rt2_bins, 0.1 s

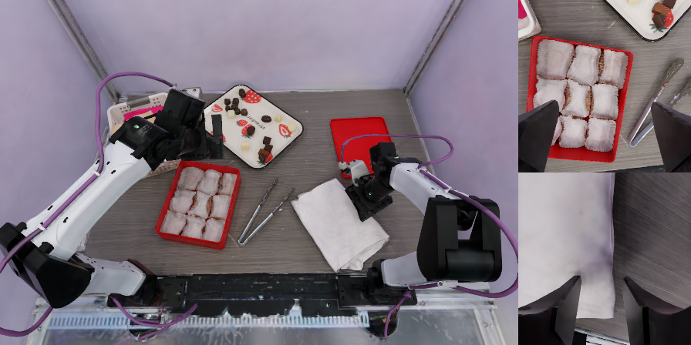R 216 -318 36, 10 9 -99, 53 -85 -2, 42. L 305 144 247, 64 -10 -76, -3 -99 10, 89. Camera -113 -8 858, 50 1 -87, -1 -100 -2

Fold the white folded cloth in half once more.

0 128 128 126 128 128 128 139 128 128 128 128 128 128 0
